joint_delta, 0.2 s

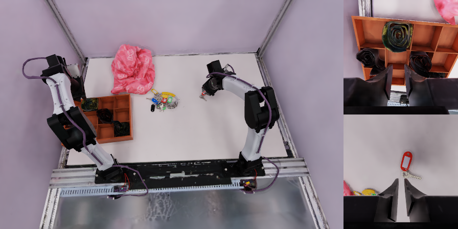R joints 16 111 78 -28 8 62, 435 -169 55, 49 0 -87, -64 -67 -37, 14. L joints 26 101 95 -63 5 15, 343 462 168, 36 7 -93, 18 -98 0, 25. Camera -177 47 947, 47 -2 -89, -5 -100 0

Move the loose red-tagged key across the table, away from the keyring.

R499501474534494483499 L503604571481489518499
